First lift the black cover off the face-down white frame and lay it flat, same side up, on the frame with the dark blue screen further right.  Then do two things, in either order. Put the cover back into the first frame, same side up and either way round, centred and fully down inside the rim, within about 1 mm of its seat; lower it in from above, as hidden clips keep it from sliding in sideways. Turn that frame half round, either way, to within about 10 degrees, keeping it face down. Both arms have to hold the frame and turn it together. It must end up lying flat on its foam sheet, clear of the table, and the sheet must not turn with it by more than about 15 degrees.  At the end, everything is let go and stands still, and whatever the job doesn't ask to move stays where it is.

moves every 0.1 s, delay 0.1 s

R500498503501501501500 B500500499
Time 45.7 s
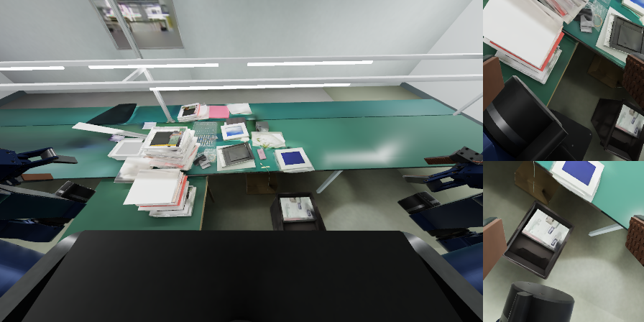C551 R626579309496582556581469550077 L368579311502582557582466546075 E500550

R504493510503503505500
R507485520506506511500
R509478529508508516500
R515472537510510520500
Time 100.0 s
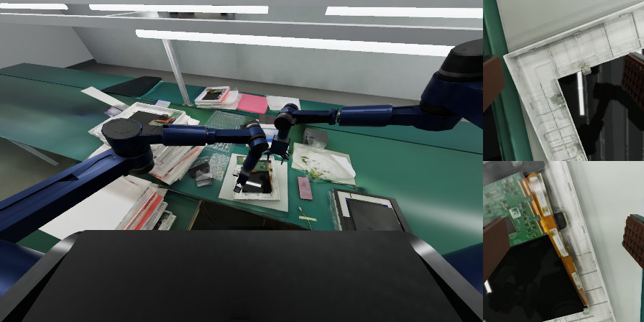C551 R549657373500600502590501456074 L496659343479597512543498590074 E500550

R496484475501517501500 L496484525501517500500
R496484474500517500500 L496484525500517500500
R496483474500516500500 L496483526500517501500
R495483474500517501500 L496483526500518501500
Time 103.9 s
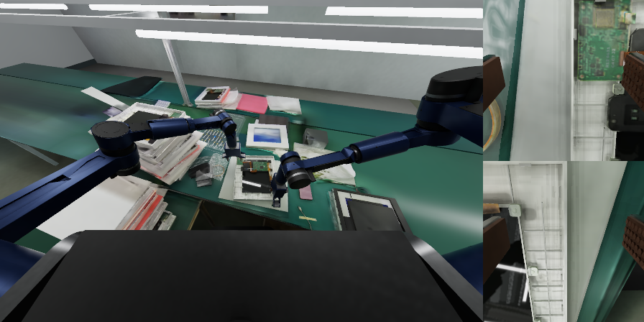C551 R541670324501600503496503400074 L491669389502596526600499496074 E500550

hold
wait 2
R503502498500499500460 L503503496500500500460
R507504496500499500460 L506505492500499500460
R505505498500500500464 L504505495500499500464
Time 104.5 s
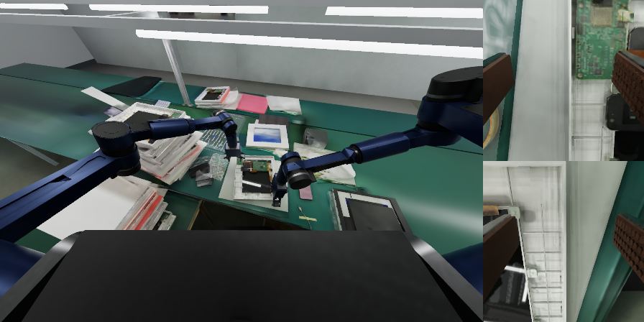C551 R542670324501600503496503400044 L492669388501596527600499497045 E500550

R501505500500500500484 L501504499500500500483
R500505500 L500504499
R500505500 L500505500
R500504500 L500505500
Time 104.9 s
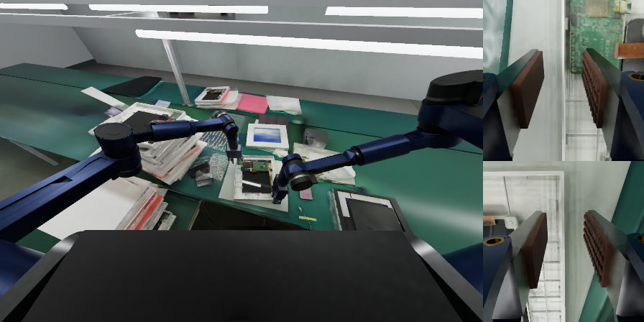C551 R543672324501600503496503400026 L492671387501596527600499497027 E500550

R500504500 L500505499
R500505500 L500505500
R500505500 L500505500
R500503500500500500473 L500503500500500500473
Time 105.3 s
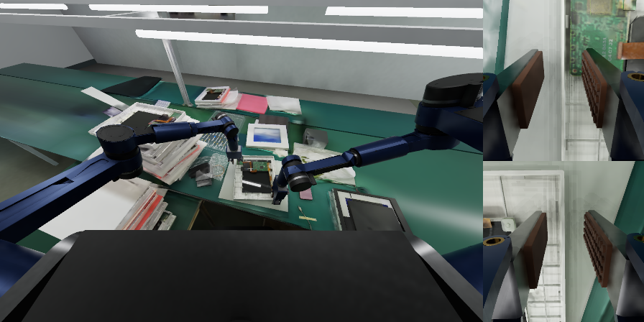C551 R543674324501600503496503400026 L492673387502596527600499497027 E500550

R500501500500500500473 L500501500500500500473
R500500500500500500485 L500500500500500500485
hold
hold
